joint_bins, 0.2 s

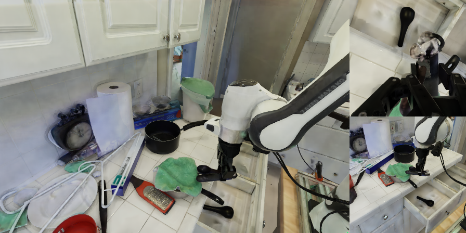R joints -7 -7 17 -157 6 149 -22, 377 67 111, -4 2 -100, -49 87 3, 38. Camera 347 535 598, 39 -76 -52, -87 -49 6

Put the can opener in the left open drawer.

124 126 124 120 130 133 129 0
